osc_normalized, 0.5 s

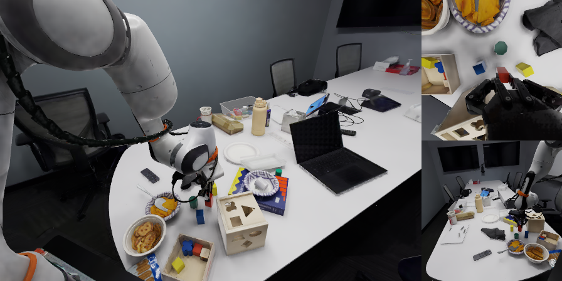R 474 -144 80, 0 1 -100, 100 7 0, 30. Camera 33 -380 683, 76 35 -55, 38 -92 -7

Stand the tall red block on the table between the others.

[0.003, 0.005, -0.097, 0.000, 0.000, 0.000, 1.00]
